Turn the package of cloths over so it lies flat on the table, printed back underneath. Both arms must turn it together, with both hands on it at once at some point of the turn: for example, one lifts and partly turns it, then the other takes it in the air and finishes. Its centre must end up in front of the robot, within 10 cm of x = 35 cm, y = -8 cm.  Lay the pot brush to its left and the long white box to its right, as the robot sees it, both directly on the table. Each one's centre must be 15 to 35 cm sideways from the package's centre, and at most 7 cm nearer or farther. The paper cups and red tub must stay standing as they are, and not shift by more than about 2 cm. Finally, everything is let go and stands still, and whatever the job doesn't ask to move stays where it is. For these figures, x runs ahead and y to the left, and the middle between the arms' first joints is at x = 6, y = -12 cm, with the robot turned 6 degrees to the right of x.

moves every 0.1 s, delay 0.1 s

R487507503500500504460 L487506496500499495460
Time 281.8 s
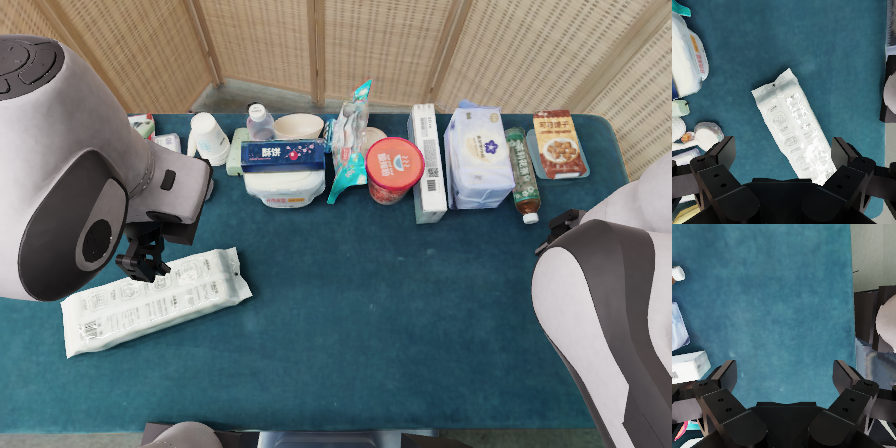C568 R576639281499600496485496401085e559549168 L449638299497600499485498401085e436550183

R475514506501499507460 L474511492500498491460
R463521508501499511460 L462516488500498487460
R467522507500499510460 L466516488500498488460
R465526507500499510460 L467518485501498487460
R464528508500499511460 L468518484501498486460
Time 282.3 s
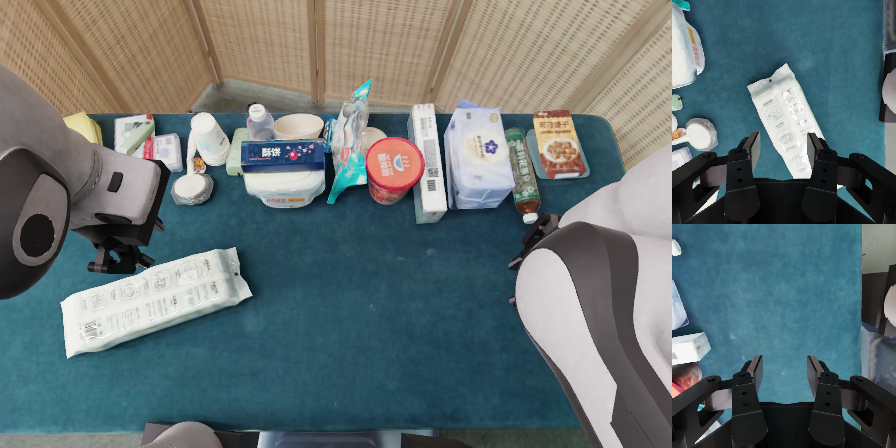C568 R567641283491600498486497401033e561549168 L439641297507600497488498401035e434550182

R459530509500499513474 L466520483501498485472
R467526507499498511489 L474517485502498487487
R467527507499498511500 L473517486502498486500
R466527508499498512500 L473517486502498485500
R461530509500498513500 L468519486501498484500
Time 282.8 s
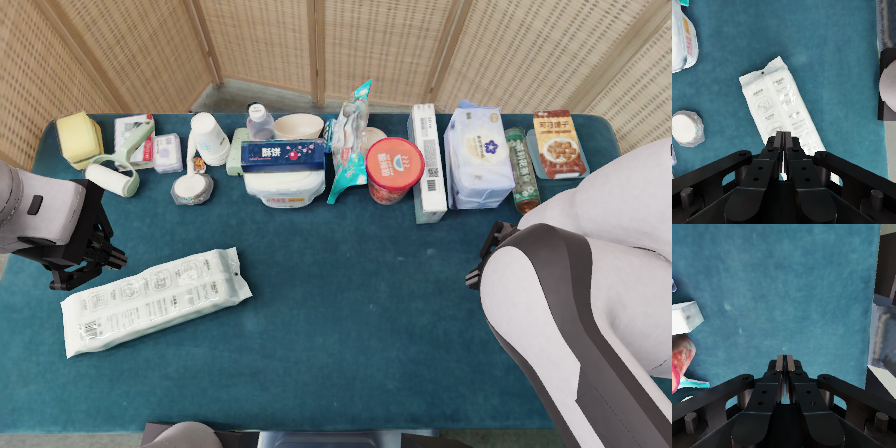C568 R554648286479598500487497401002e564547173 L425646293522598498490500400001e433551181

R469526507499498510499 L475517489501498487500
R468528507499498510499 L473519489499498486499
R466528508499498511499 L471521489498498486499
R461530509500498513499 L464523489497498484499
R470526507499498510499 L468519492497499487499
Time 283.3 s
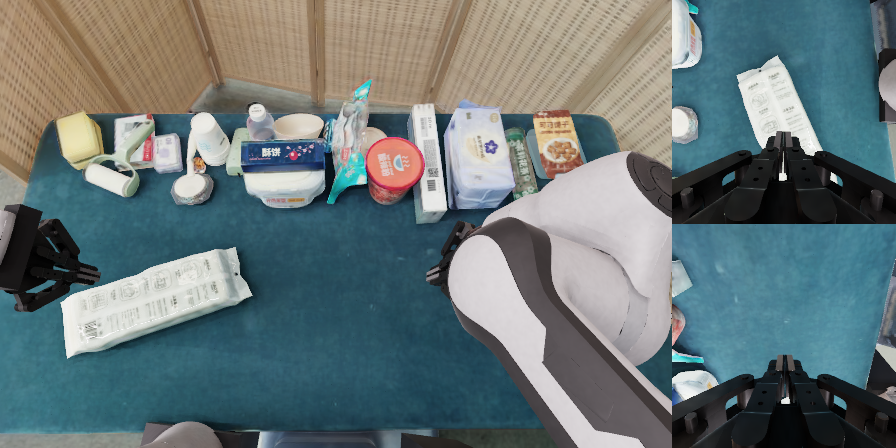C568 R541655289467594501489497401002e566545180 L414651288538593502493505400001e430551181

R470528506499498510499 L465518492497499487499
R468528507500499510499 L463518492496499487499
R463530509500499511499 L459519490496499485499
R471527506500499508499 L466517493496499488499
R470529506499498508499 L465518493496499487499
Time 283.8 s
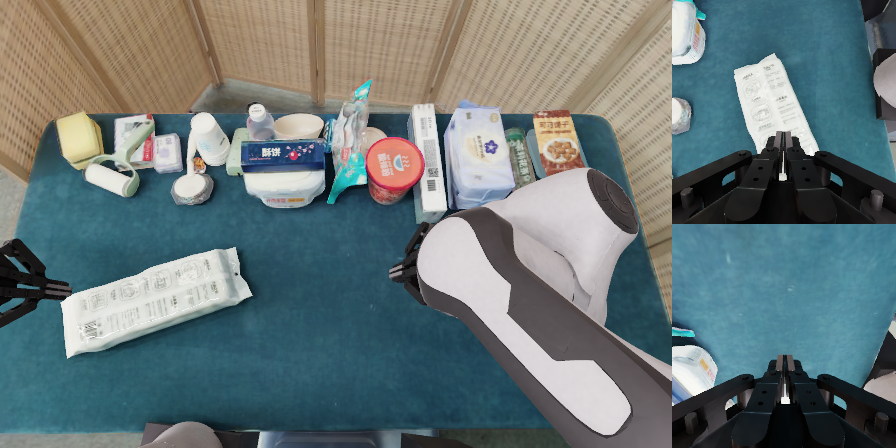C568 R528661291454589502491497400002e567543191 L401657284552585504498506400001e426548192

R468529508500498509499 L464518494496500487499
R463529511500498511499 L460520493496500485499
R471526511500498508499 L464518494495500489499
R470527512499498507499 L461521493495501490499
R467529514500499508499 L460522493495501489499
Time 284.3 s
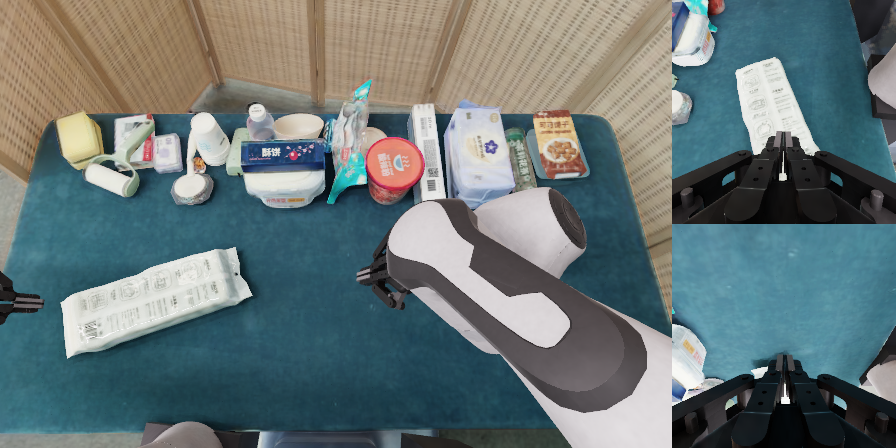C568 R516668292444583502493497400002e565542202 L389661280567574507502507400001e421545213

R461531515500499509499 L456525492495501487499
R471528512500499506499 L461525491494502491499
R470530512500499506499 L463533491493502491499
R466530513500499507499 L469537493495501488499
R460531513501499509499 L471538494497499485499
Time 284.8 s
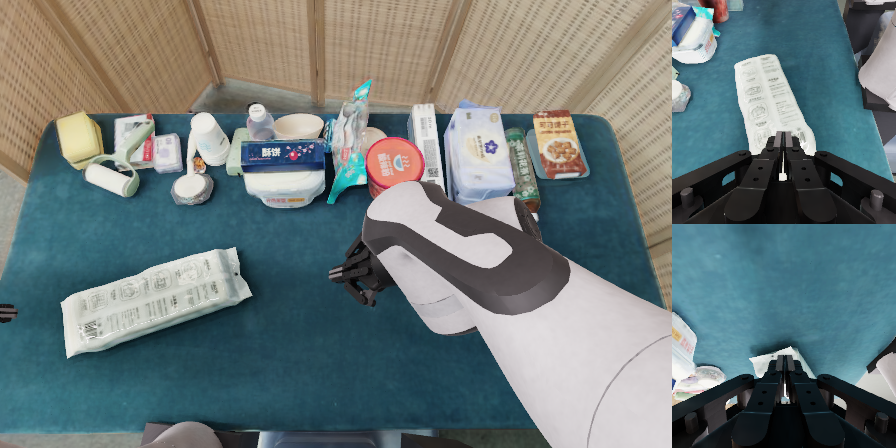C568 R504675295435576502494497400002e560543215 L377667277575565506504505400001e419552249

R467527510500498507499 L476530495498499488499
R465529509500498507499 L480535496498499488499
R462529510500498508499 L484539499499499487499
R457531511500498510499 L486544502500498485499
R466527509500498507499 L489537502500499488499
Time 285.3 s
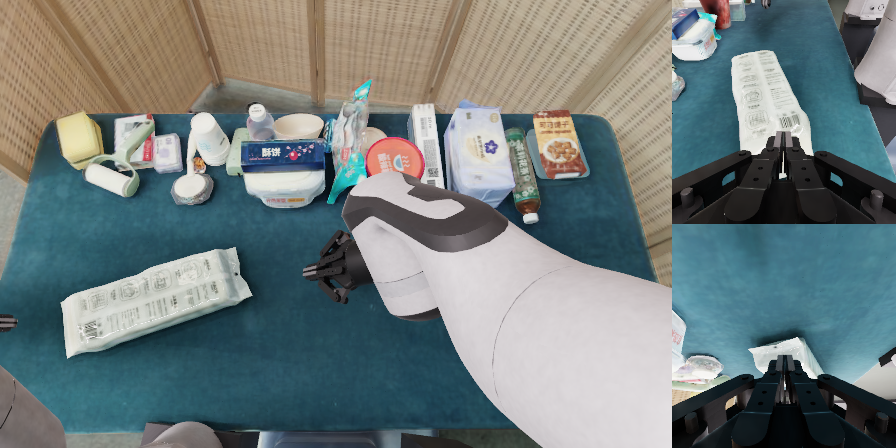C568 R492682297428569503495499400002e553547226 L370678275584554506506502400001e407567265

R465529509500498507499 L490542500500499488499
R463529510500499508499 L491545501500499488499
R459529510501499510499 L492546503500498487499
R465527508501499508499 L493541502501498488499
R469527508500499507499 L494529501501499491499
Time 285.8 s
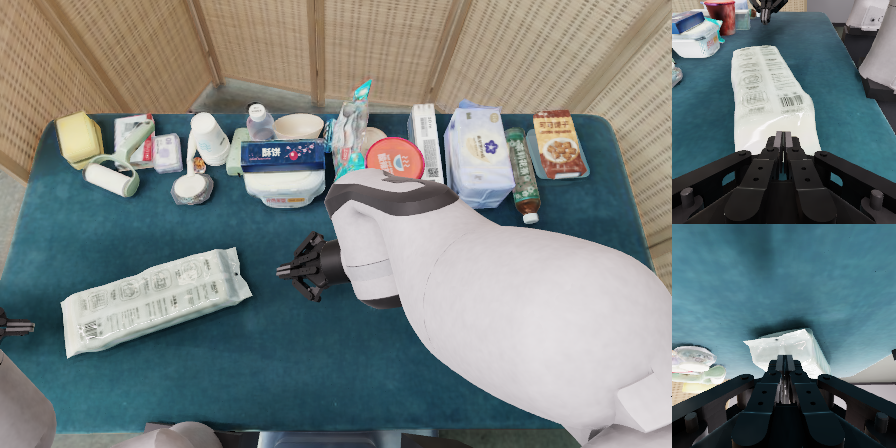C568 R480688299421561502497499400002e546552237 L368692275590543507508500400001e395581271

R472524508500499506499 L495517501501499494499
R474521508501499506499 L495507503501500497499
R477519507501500506499 L496502505
R480517505501500505499 L497501505
R483516504500500504499 L498501504
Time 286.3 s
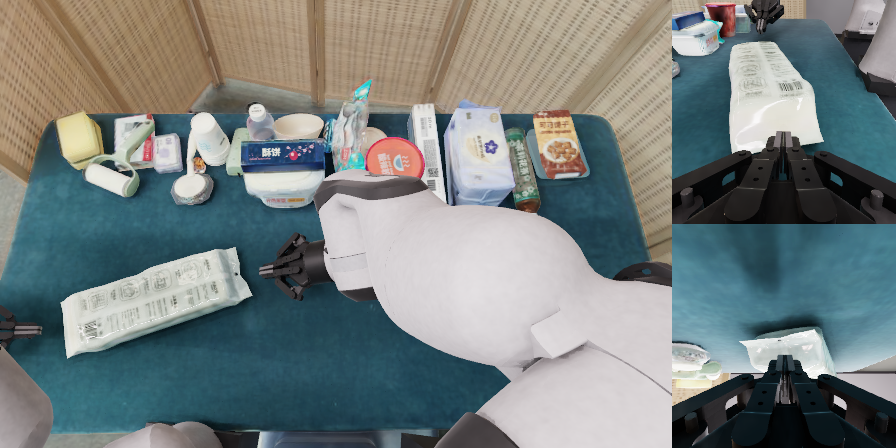C568 R472694301417556501498499400002e542558244 L367697275592539507508499400001e390588272

R485514504500500504499 L499503502
R486513504501500504499 L499504500
R486513504501500504499 L499505499
R486514504501500503499 L499504499
R488513503
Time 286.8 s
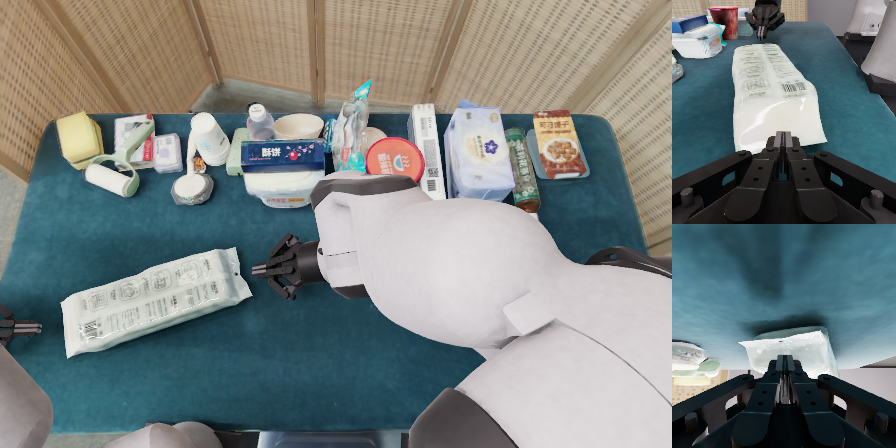C568 R468696302415553501498500400002e540560247 L367697275592538508509500400001e390589272

R491511503
R493510502 L500498501
R494508502 L500498501
R495508501 L501498501
R495508501 L501498500
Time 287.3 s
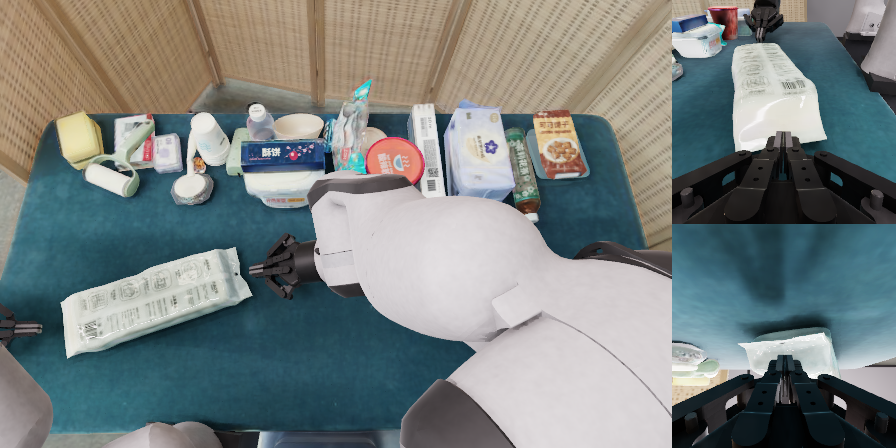C568 R467697302415553501499500400002e539562249 L367698275592538508508500400001e389590272

R496508501 L501498500
R497507501 L501498500
R498504501 L501498500
L501498500
R500498500 L501498500
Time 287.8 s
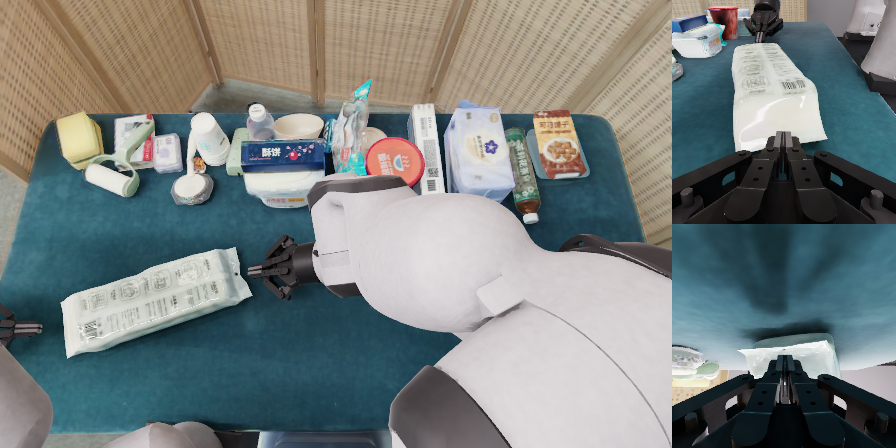C568 R465699303414552501498500400002e538563250 L367698275592538508508500400001e389590272

R500497500 L501498500
R500497499 L501498500
R501497499 L501498500
R501497499 L501498500
R501497499 L501498500
R501497499 L501499500
R501497499
R501497499 L502500499
R501497499 L502500499
R501497499 L502500499
R501497499
R501498499
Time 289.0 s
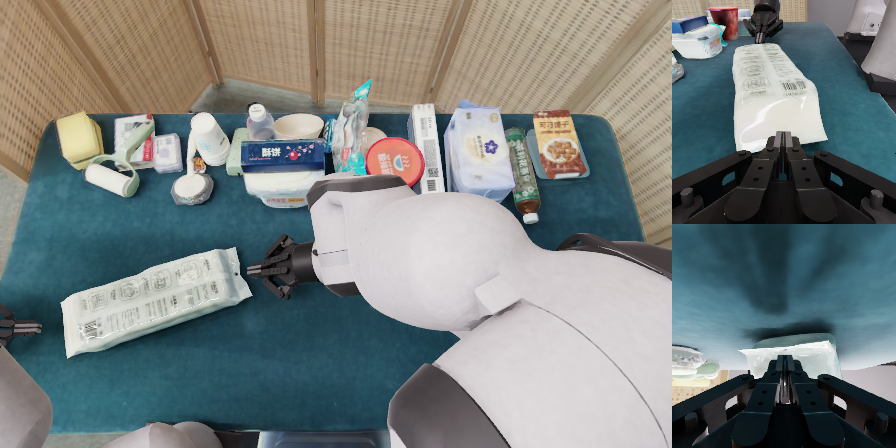C568 R465699303414552502498500400002e538564251 L367698276592538508509500400001e389590272

R501498499
R501499498
R502500498
R502501497
R502501498
hold
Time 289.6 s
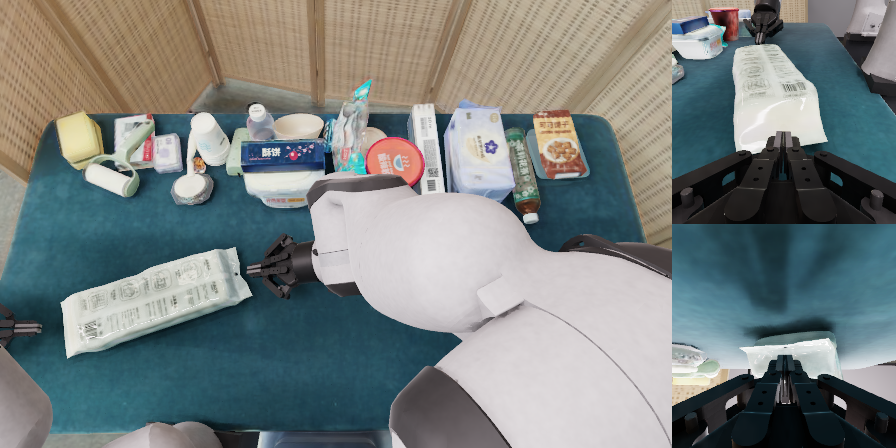C568 R465699303414552502498500400002e538563250 L367697276592537508509500400001e389590272

hold
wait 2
R495507499 L506508500
R491513498 L512514500
R487518497 L516517501
R488520497 L514515501
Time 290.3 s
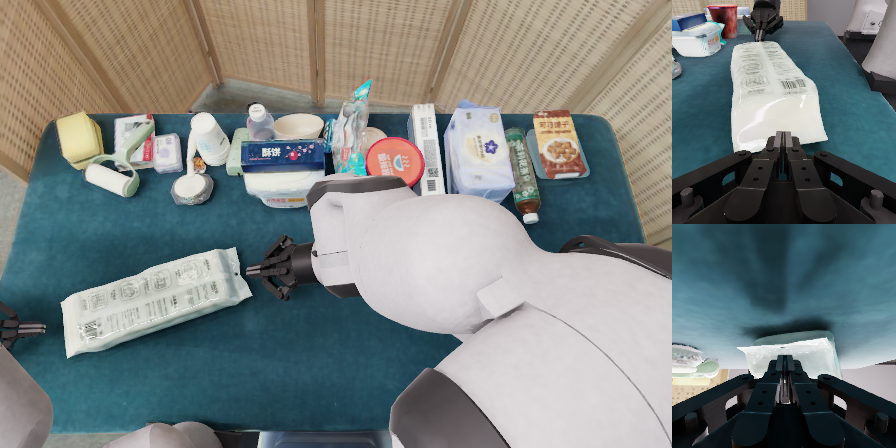C568 R464699302414551502498500400002e538563250 L368699275592538507508500400001e390590272

R488521499 L513511502
R488521502 L511508503
R488520505 L509507503
R487519507 L509506504
R486519509 L509505505503498500499
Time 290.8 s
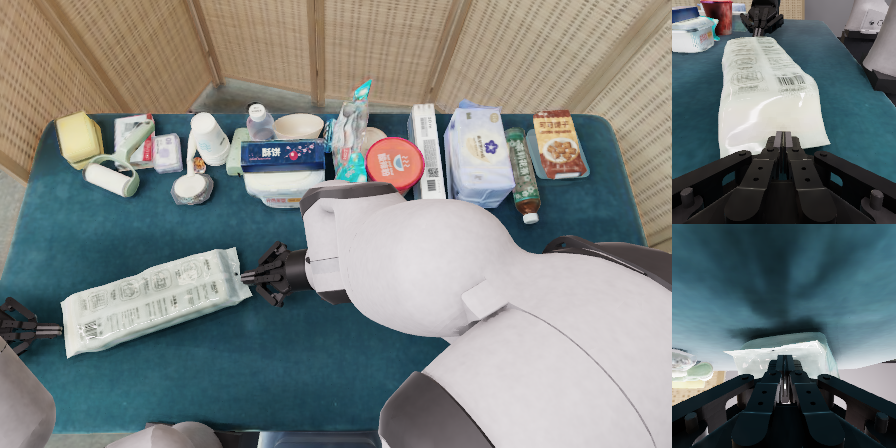C568 R462700299414551501498499400002e536564250 L374703275593538506507498400001e391590274

R485519509 L509504505503498500499
R485520509 L509504505503498500499
R488519508 L506503505503498500499
R490518508 L503502505503498501499
R493517508 L501501505503498501499
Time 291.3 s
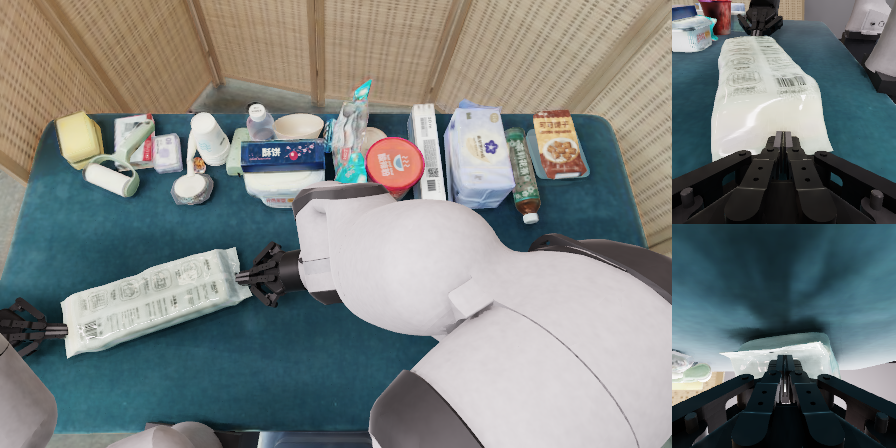C568 R459701300414551501498499400002e535565251 L377704275593537505507497400001e392590274

R494516509 L500501505503498501499
R494516509 L499501505503498500499
R494516509 L499501505503498500499
R494515507 L499501504503498500499
R495512504 L500501502
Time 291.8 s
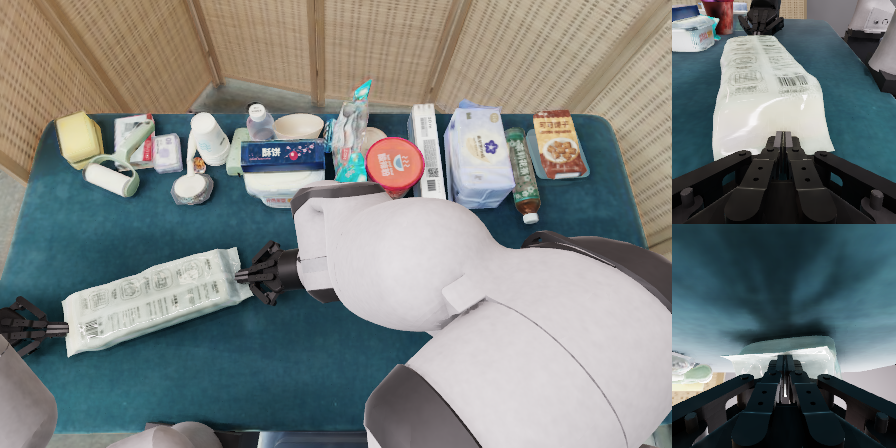C568 R458703301414551502498500400002e534566252 L377704276592537507508498400001e392589274

R497508502
R499504500
R500503498
R500502498
R491502496 L507500501
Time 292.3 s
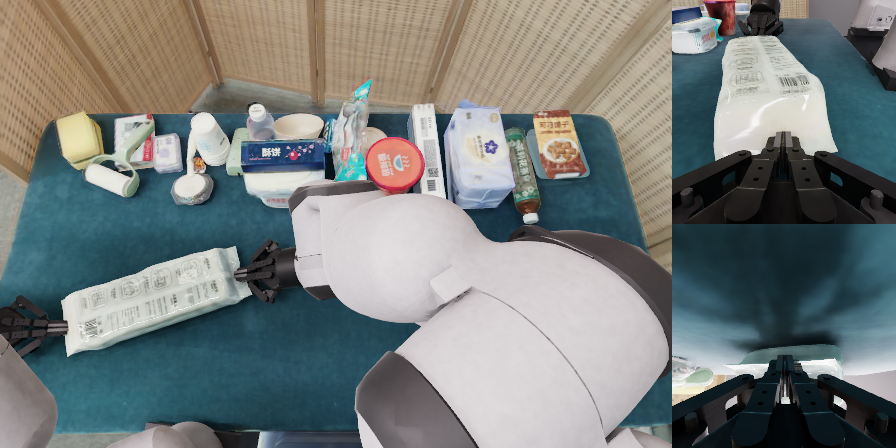C568 R457705302414551502498500400002e533569254 L377705277592538508509500400001e392589274

R481501495 L515500503
R477500493 L519499504
R475499492 L522499505
R479489482 L519491515500504499499
R482479472499498502499 L517483524499506498499
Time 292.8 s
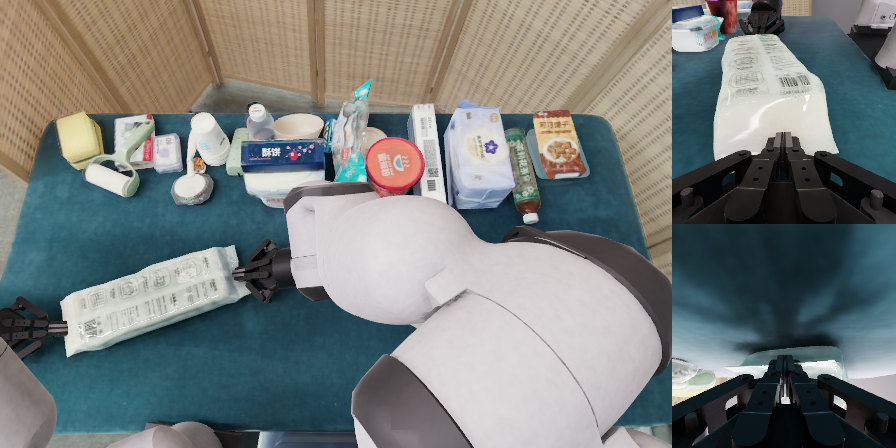C568 R456706303415553504496501400002e533568253 L377705277591539510510501401001e393588274

R485470464498497504499 L518477531498508496499
R488461456497496506499 L520472535496509494499
R491454452492496509499 L524470533490509490499
R492446452488496513499 L528470529485509488499
R492443458481497517499 L532473520479508486499
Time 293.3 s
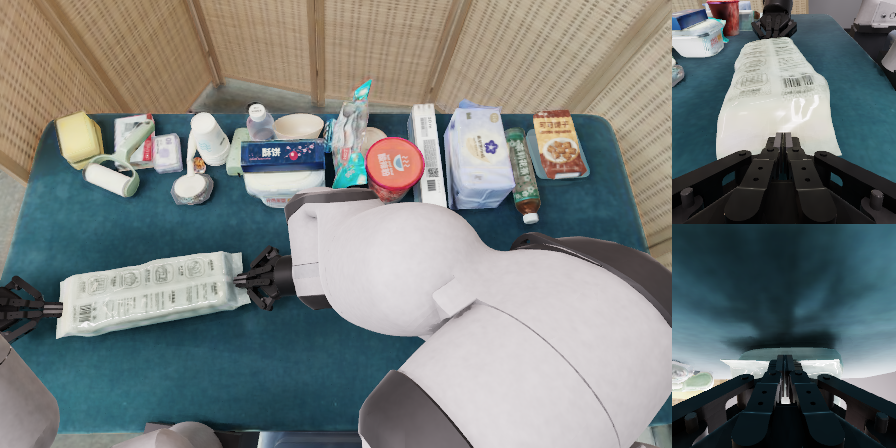C568 R458704298416554504494498400002e534566252 L376699286591540506506500400001e396585275

R493443465477498519499 L534476512474507485499
R494446472474498519499 L535480505471506485499
R495449477473499519499 L535483500469505485499
R496452480472499519499 L536486496469504486499
R497454481472499518499 L537489494468504486499
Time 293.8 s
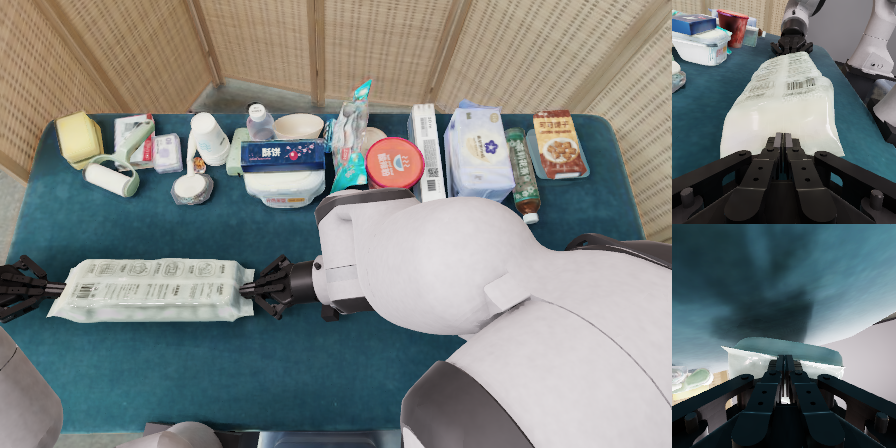C568 R463697292409541496492472404002e540563251 L381691292595531498506475403001e398586276

R498456482472500518499 L538491494468504486499
R500459483472501517499 L539491494468504486499
R501462483472501517499 L540492494468503486499
R502465483471501516499 L541492495468503487499
R502468484472501515499 L542493495469503488499
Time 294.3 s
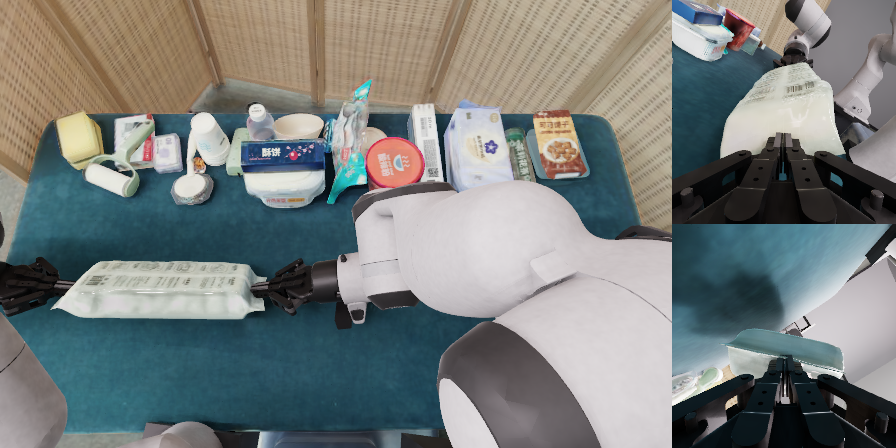C568 R469690291403525494490443418002e547563254 L388687292598519494506445417001e399587278

R502470484475500513499 L541494496471502490499
R500472484478499511499 L540495496475502491499
R495474484484497509499 L534496496481502492499
R493474484486496509499 L532496497484502493499
R492475485487496509499 L531496497485501493499
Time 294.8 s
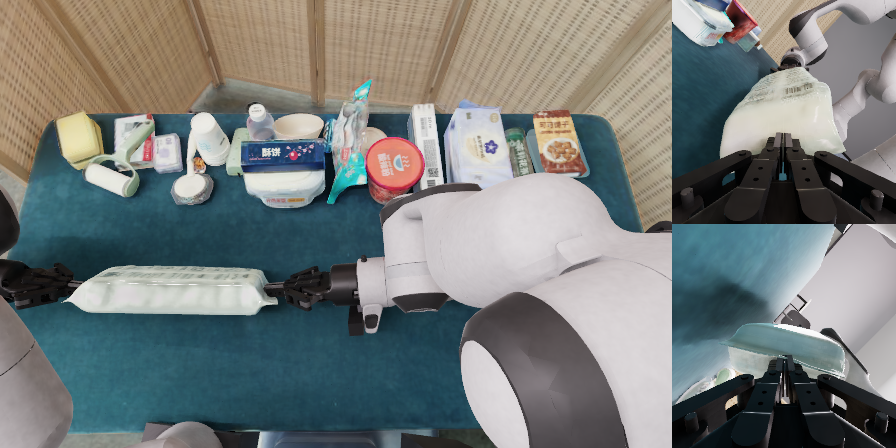C568 R475688291401516497490425435002e551564256 L394685291599513491504426433001e401588280

R492475485487496509499 L531496498485501493499
R493476484487496509499 L533496499484501493499
R494476484486496509499 L533496499484501493499
R493476483488495508499 L532496500486501493499
R490477483491495507499 L529496500489501494499
